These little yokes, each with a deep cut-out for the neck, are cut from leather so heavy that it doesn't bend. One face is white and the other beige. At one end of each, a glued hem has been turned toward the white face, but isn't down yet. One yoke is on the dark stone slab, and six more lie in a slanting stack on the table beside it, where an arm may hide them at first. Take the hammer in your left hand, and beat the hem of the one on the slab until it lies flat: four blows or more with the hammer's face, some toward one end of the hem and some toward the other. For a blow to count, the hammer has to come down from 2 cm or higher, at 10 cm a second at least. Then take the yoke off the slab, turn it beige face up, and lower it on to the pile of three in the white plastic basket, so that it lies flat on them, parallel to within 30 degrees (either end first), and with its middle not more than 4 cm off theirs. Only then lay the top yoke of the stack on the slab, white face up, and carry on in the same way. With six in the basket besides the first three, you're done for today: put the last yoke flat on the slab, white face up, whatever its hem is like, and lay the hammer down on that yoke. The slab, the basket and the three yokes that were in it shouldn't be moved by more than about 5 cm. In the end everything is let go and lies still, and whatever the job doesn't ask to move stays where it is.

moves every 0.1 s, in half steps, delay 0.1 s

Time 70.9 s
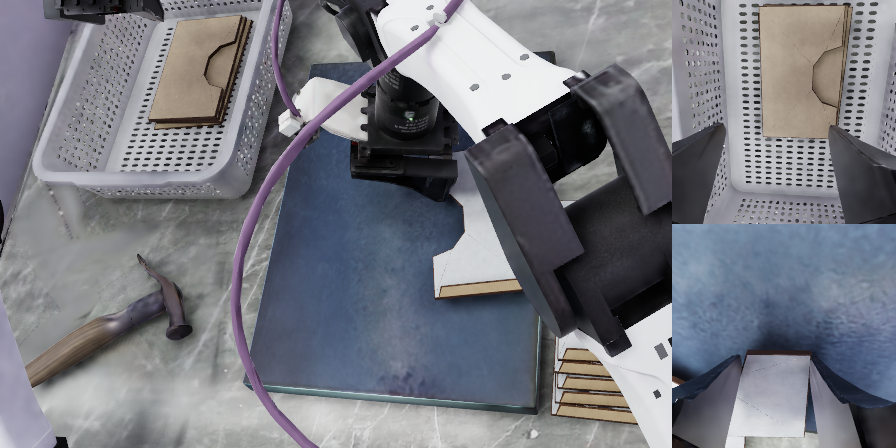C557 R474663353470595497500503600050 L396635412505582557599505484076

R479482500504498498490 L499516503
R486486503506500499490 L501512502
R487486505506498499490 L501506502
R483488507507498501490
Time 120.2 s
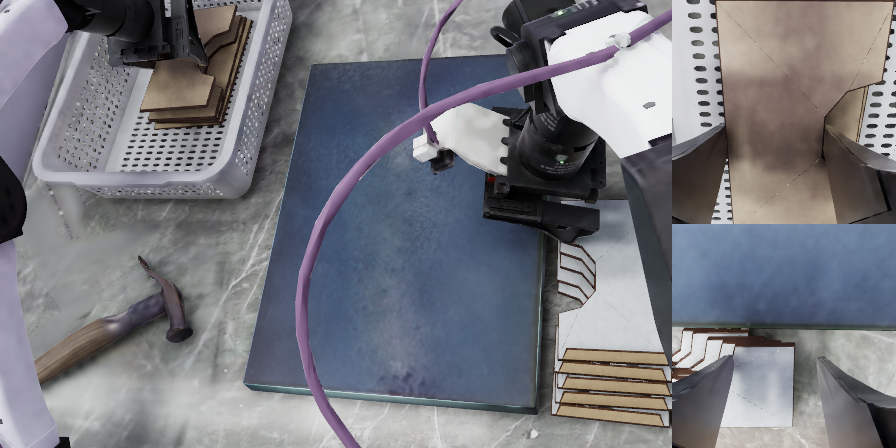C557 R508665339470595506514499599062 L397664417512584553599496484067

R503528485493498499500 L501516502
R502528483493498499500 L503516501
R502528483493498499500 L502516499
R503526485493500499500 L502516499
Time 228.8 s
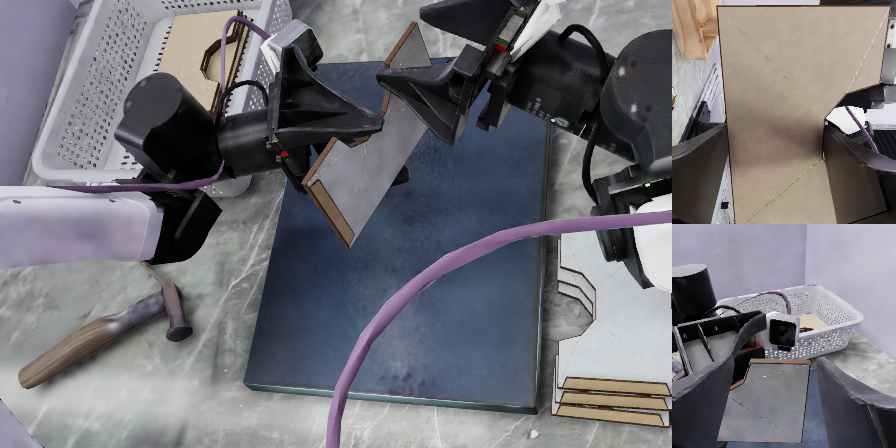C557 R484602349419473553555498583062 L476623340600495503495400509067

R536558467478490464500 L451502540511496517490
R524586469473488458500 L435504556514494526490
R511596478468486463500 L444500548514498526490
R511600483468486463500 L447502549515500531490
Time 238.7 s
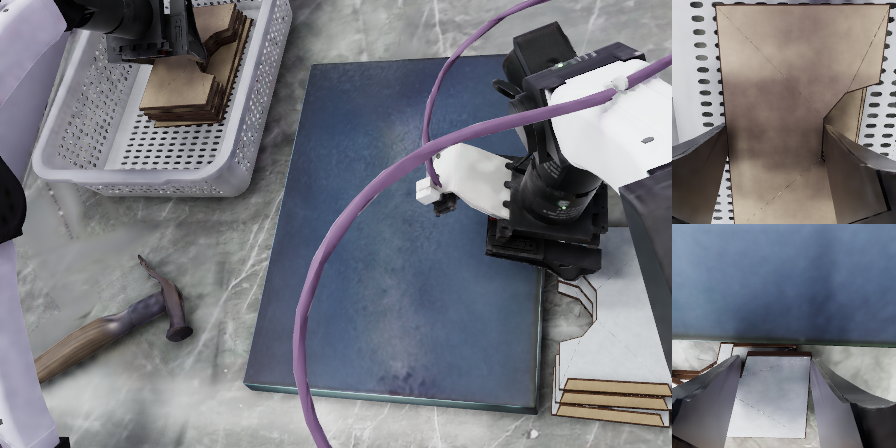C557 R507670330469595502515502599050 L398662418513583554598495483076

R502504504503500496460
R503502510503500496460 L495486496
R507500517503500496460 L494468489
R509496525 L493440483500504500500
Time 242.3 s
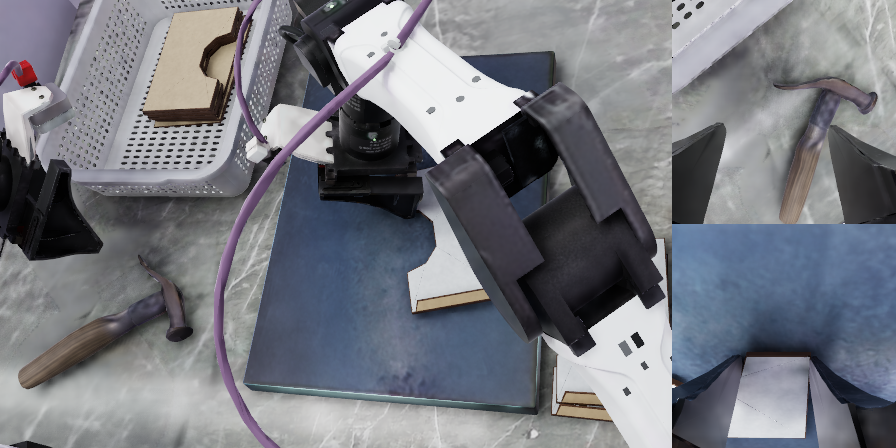C557 R467666351470595494494505600050 L385646344548584526567485427076

R500494512508506498490 L514518417495528487500
R500496512508506498490 L512526414495528487500
R500496512508506498490 L515540423494528485500
R500496512508506498490 L520546444497530486500
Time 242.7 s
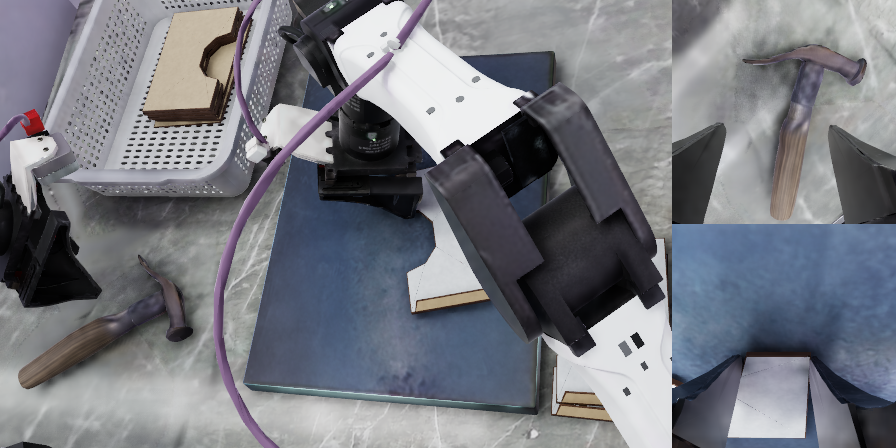C557 R467666351470595494494504600050 L384653334551584519559482421076

R500496512506504499490 L522544461497526486500
R500496512506504499490 L521542475500520487500
R500496512506504499490 L517538486500514488500
R500496512506504499490 L517532489500510488500
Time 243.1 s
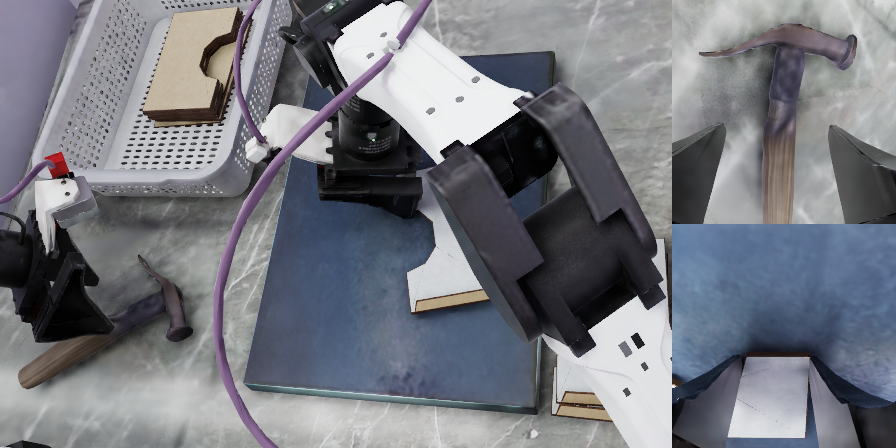C557 R467666351470595494495504600050 L385662329554583513550480416076

R500496512506504499490 L516524491500508488500
R500496512506504499490 L517514493500506488500
R500496512506504499490 L518510490499504489500
R501496511506504499490 L517508489499504489500
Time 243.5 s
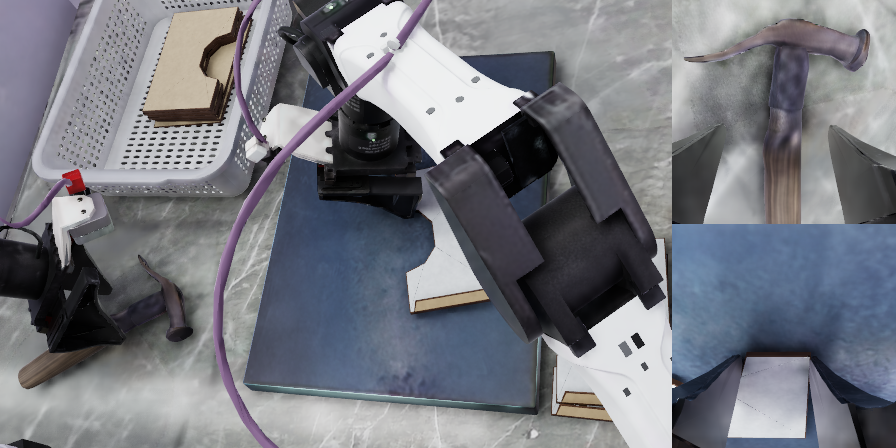C557 R467666351470595494495504600050 L385667329555583512548481414076

R501496511506504499490 L518508488496502489500
R501496511506504499490 L519508485496502489500
R500496509506504499490 L519508485494502489500
R500496509506504499490 L519504485494502489500
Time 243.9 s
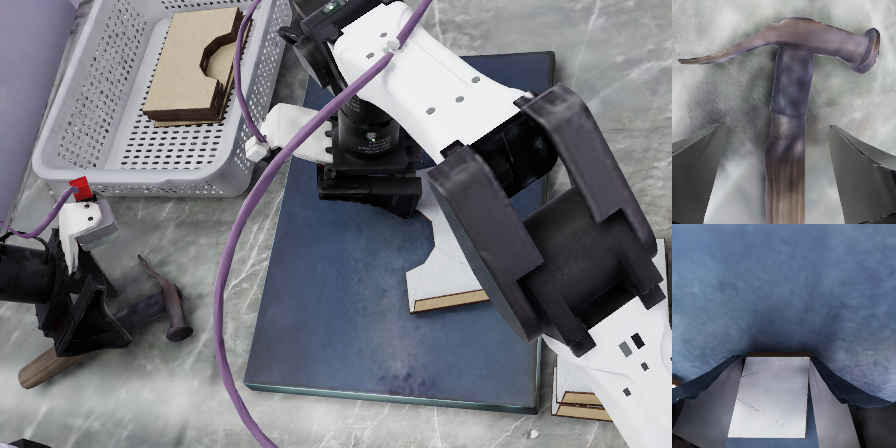C557 R467666351470595495495504600050 L385669329555583513548482414076

R500496509506502499490 L518498488494502489500
R501496511506502499490 L517496486494502489500
R501496511506502499490 L517496486494502489500
R500496509506502499490 L517496486493502488500
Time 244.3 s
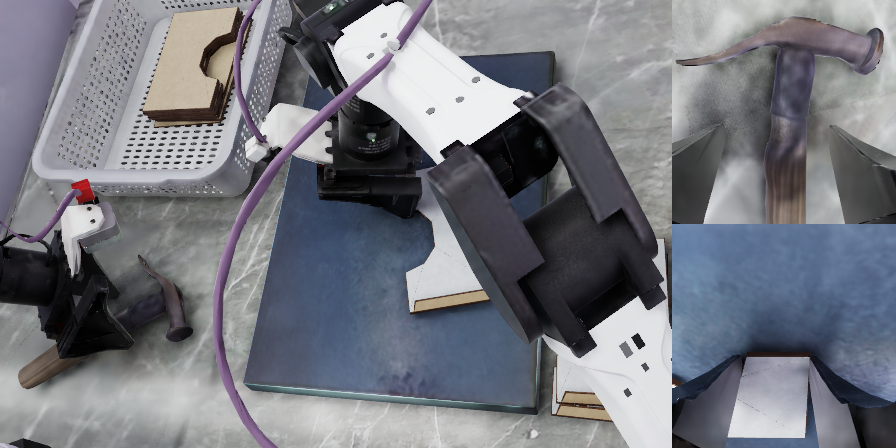C557 R467666351470595495495504600050 L385670329555583513548482414076

R500496509506502499490 L517496486494502489500
R500496509506502499490 L515496485493502490500
R500496509506502499490 L511496487494502494500
R500496509506502499490 L505498488494500497500
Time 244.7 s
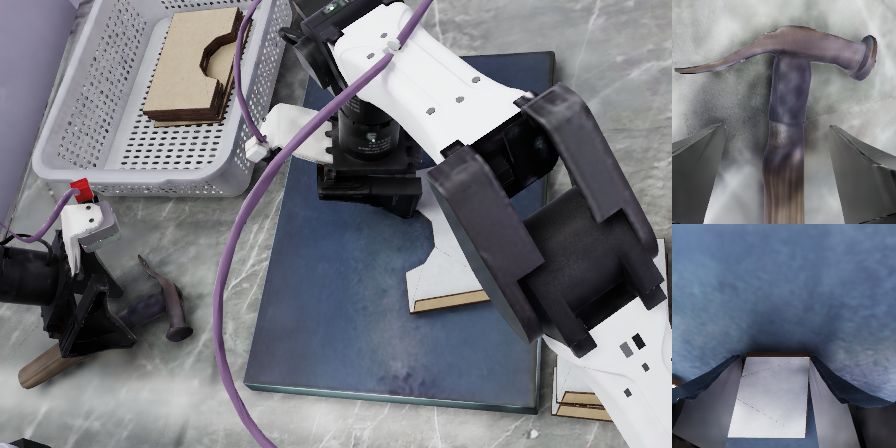C557 R467666351470595495495504600050 L386670329558581513547481414076

R500496509506502499490 L502498487495500498500
R501496511506502499490 L503498489
R500496509506502499490 L503498489
R500496509506502499490 L501498490
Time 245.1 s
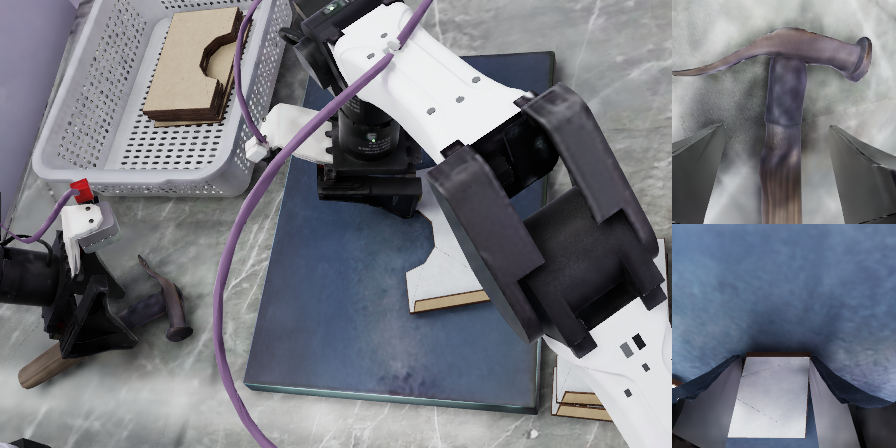C557 R467666351470595495495504600050 L387669329558580513546480413076

R501496511506502499490 L501498493
R500496509506502499490 L499498494
R501496511506502499490 L500500496
R500496509506502499490
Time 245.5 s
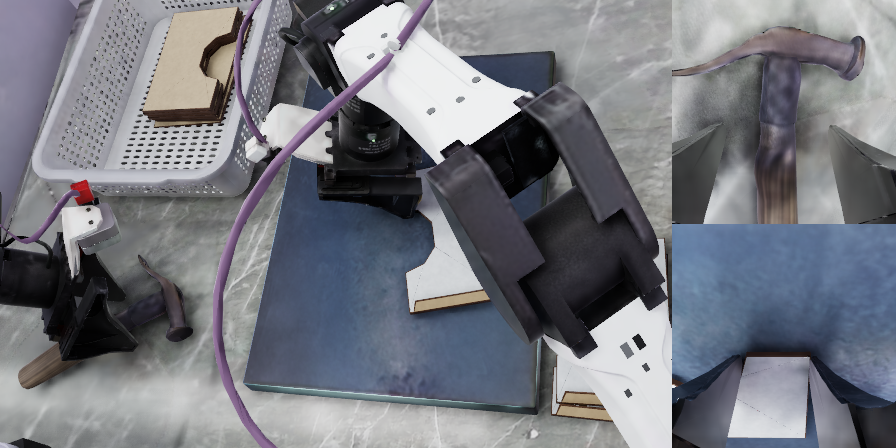C557 R467666351470595495495504600050 L387669328559580511546479414076

R500496509506502499490
R500496509506502499490
R501496506506502499523 L499506498498500501460
R499496503505502497523 L502510495498500501460
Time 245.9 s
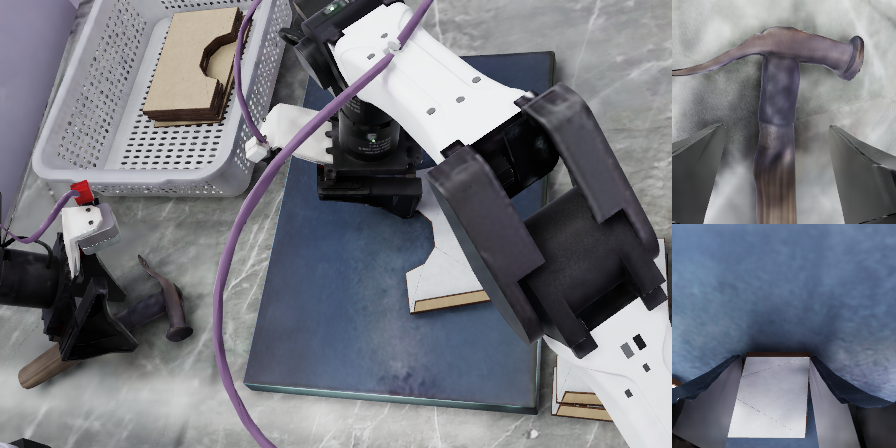C557 R467666351470595495495504600050 L387669327559580511546477414065

R499496503505502497522 L500514500501500502460
R503496505505504497500 L499514507504502503462
R504496507 L498512513506502503467
R504498507 L496510514506502503471
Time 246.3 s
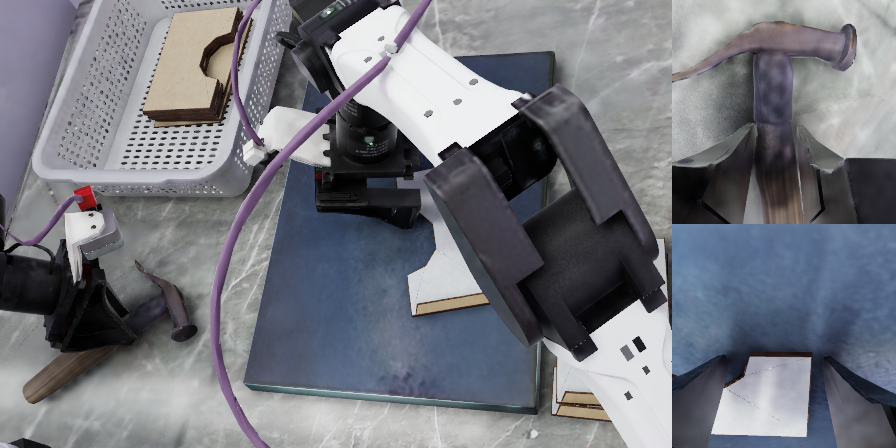C557 R466666351470595496495503600071 L388670326560580509546475415030

R504498507 L496510514506502503471
R504498507 L496510514506502503471
R504498507 L496490514511502503490
R504498507 L496470514514504504490
R504498507 L501440511522506506490
R504498507 L507412512534510509490
R504498507 L511408512536510508490
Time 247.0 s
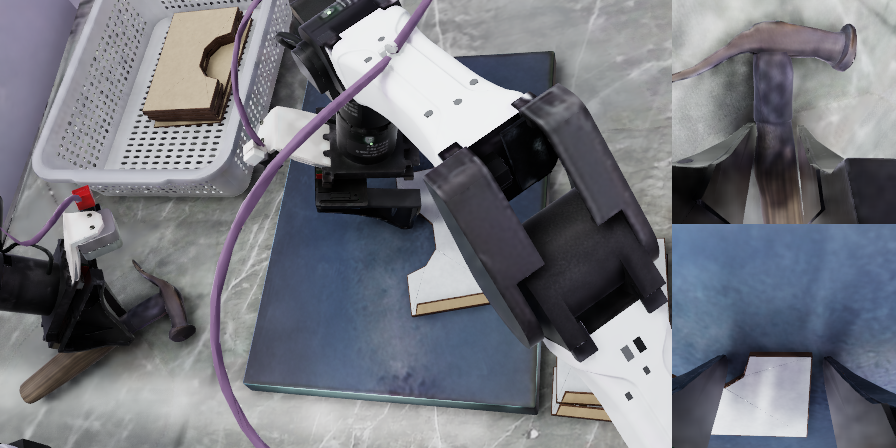C557 R466666351470595496495503600071 L388666325558581512546480414030

R504498507 L533414507541512508490
R504498507 L555428500541512509490
R504498507 L558440498538512507490
R504498507 L566450496540508506490
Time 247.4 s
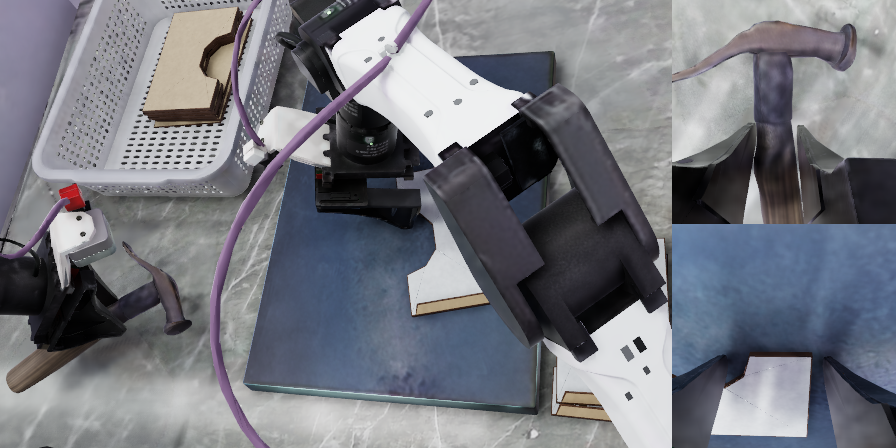C557 R466666351470595496495503600071 L395656322555581520538497408030

R504498507 L566458508541502505490
R504498507 L575462509545502507490
R504498507 L581454515550502505490
R504498507 L581446527555498504490
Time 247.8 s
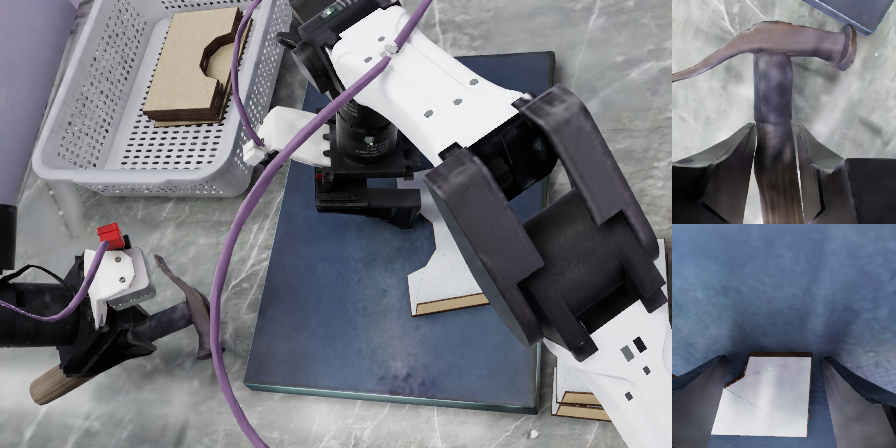C557 R466666351470595496495503600071 L407655315554581525529510405030

R504498507 L580442534556494502490
R504498507 L585440538556490499490
R504498507 L587434543559488495490
R504498507 L591428546561486492490
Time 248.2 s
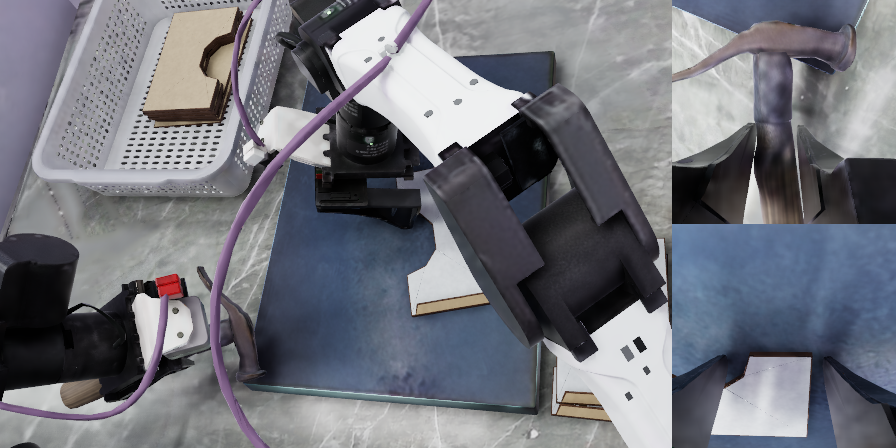C557 R466666351470595496495503600071 L419654310550581532518526405030

R504498507 L598422554563486486490
R504498507 L605420559564486483490
R504498507 L610414563562488480490
R504498507 L616404567563490477490
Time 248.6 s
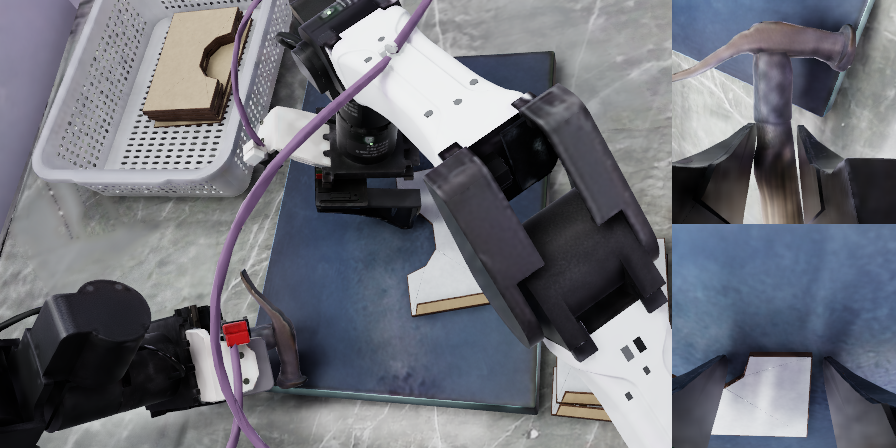C557 R466666351470595496495503600071 L429655309546578543509544411030

R504498507 L596400564552488470490
R504498507 L578394560543488463490
R504498507 L588390557544492464490
R504498507 L607388554549496469490
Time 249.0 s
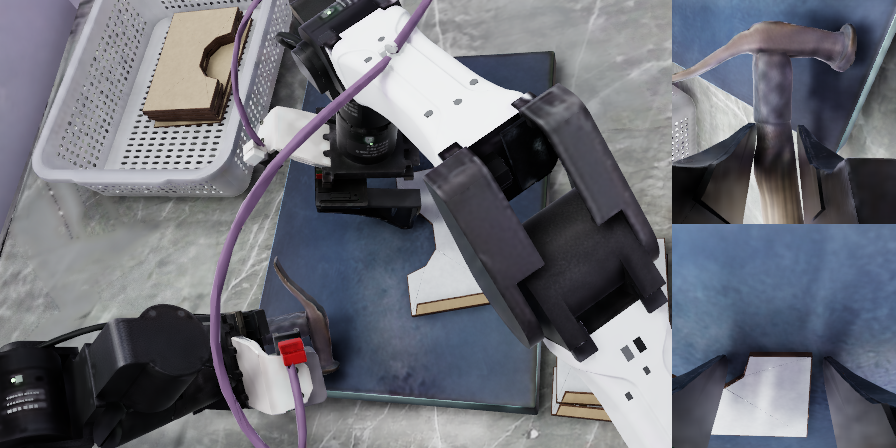C557 R466666351470595496495503600071 L436654312544573552508555417030

R504498507 L601394547546498471490
R504498507 L613390548549500469490
R504498507 L587390546543496465490
R504498507 L604386548546498468490
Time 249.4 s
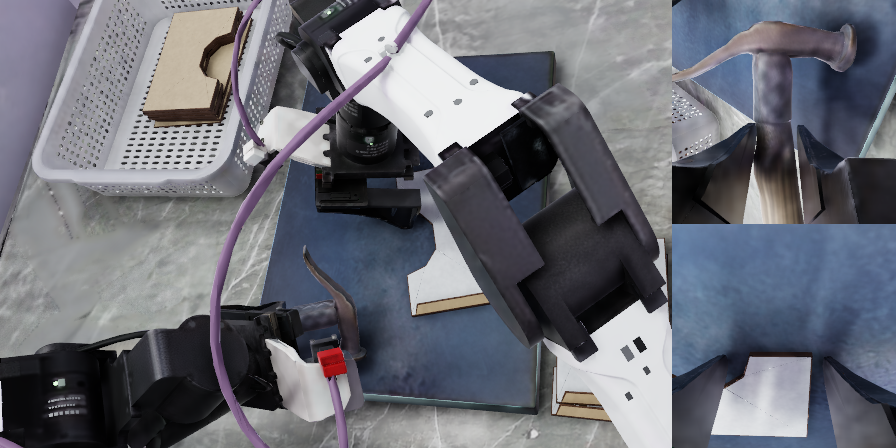C557 R466666351470595496495503600071 L445653314545568558502564423030

R504498507 L586390542539498467490
R504498507 L601386543545498469490
R504498507 L612384542549500469490
R504498507 L601388539545498469490
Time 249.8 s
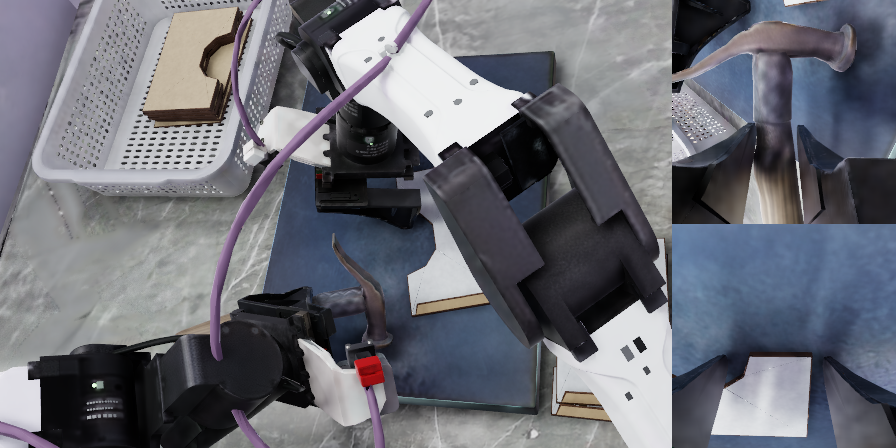C557 R466666351470595496495503600071 L453651316546563562497571430030

R504498507 L602388538544500467490
R504498507 L594384538543498465490
R504498507 L584386536538496466490
R504498507 L579390532536496467490
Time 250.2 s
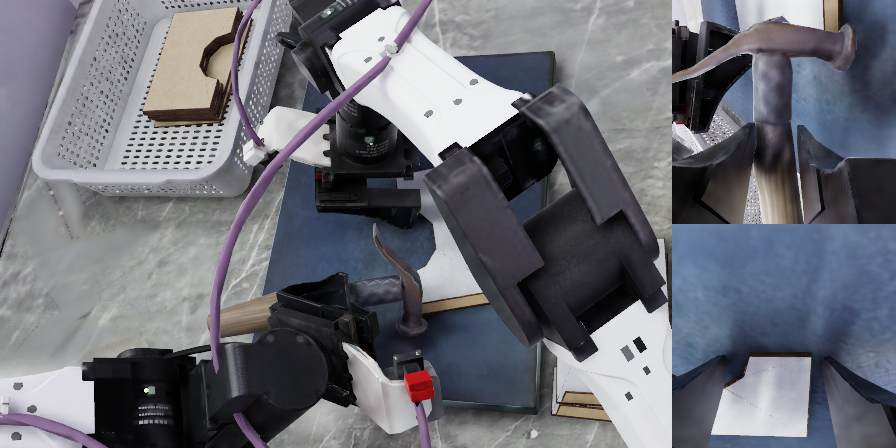C557 R466666351470595496495503600071 L462650317549557566492578438030

R504498507 L574396531534496466490
R504498507 L573400529532494467490
R504498507 L572404527529494466490
R504498507 L568404524529494466490
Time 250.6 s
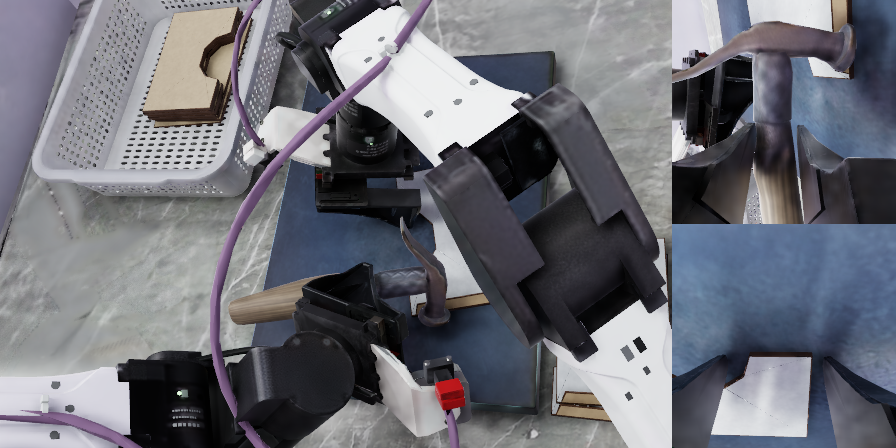C557 R466666351470595496495503600071 L467650318550553568489582444030

R504498507 L564402525528494464490
R504498507 L561402524526494463490
R504498507 L559402525526492463490
R504498507 L558402523524492464490
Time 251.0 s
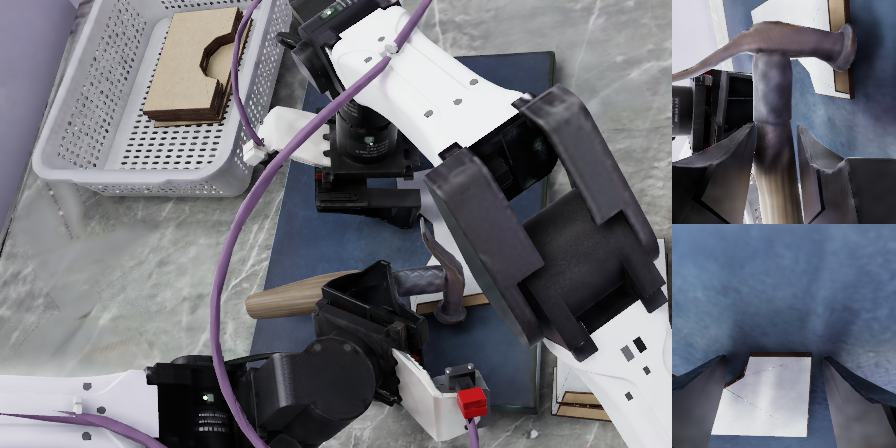C557 R466666351470595496495503600071 L470651319551550569488584448030

R504498507 L555402522524492464490
R504498507 L547402520521492463490
R504498507 L541402521519490464490
R504498507 L538402520517490464490
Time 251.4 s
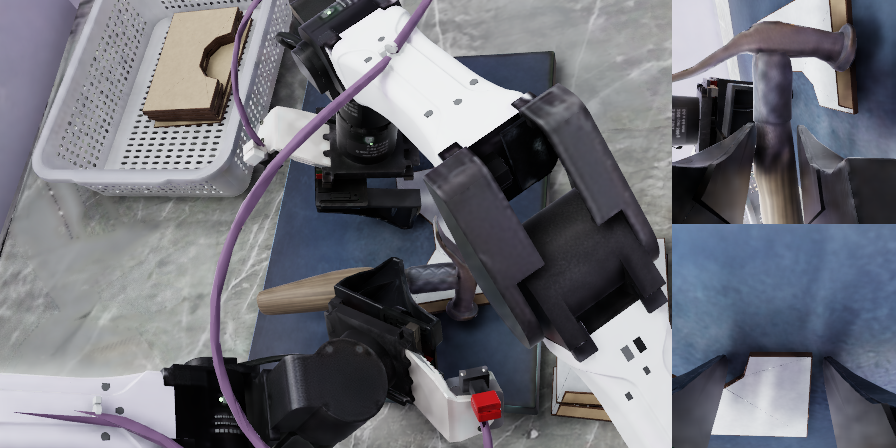C557 R466666351470595496495503600071 L472650319552548570487586450030

R504498507 L536404519517490464490
R504498507 L536406519517490464490
R504498507 L535412518516490466490
R504498507 L526428513512492471490
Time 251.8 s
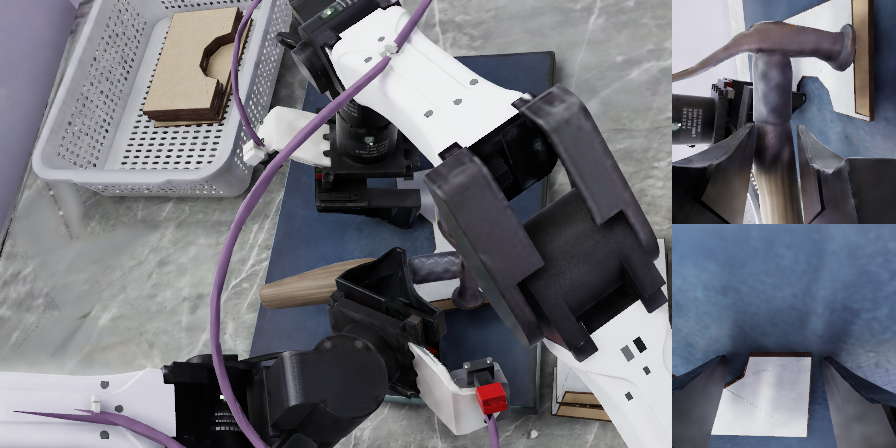C557 R466666351470595496495503600071 L475645321553542573494588454030

R504498507 L515450508506496478490
R504498507 L506472503504498486490
R504498507 L503484501502500492490
R504498507 L502490499501502493490
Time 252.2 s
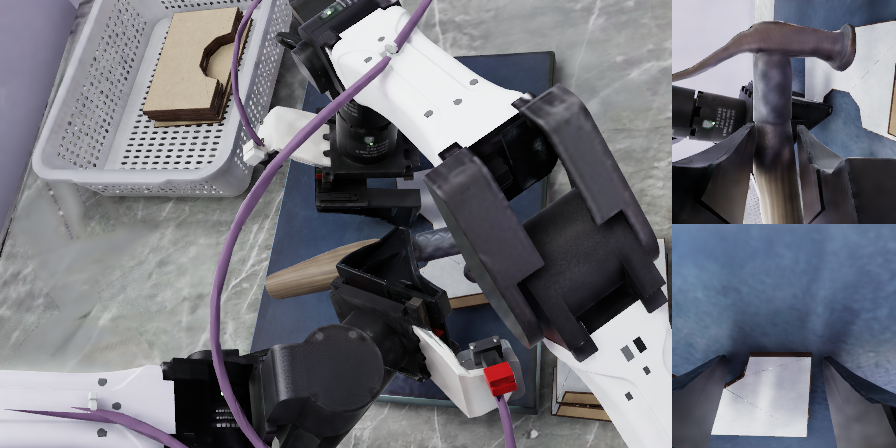C557 R466666351470595496495503600071 L477639322554535576502590457030

R504498507 L501494497
R504498507
R504498507 L498504496
R504498507 L496512497
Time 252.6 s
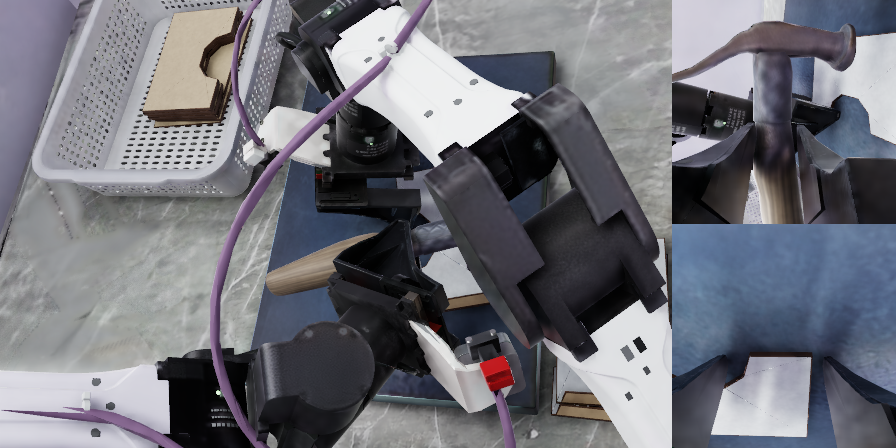C557 R466666351470595496495503600071 L477637322556533576505590458030

R504498507 L496516497498502505490
R504498507 L496516497498502505490
R504498507 L499514498
R504498507 L499510498
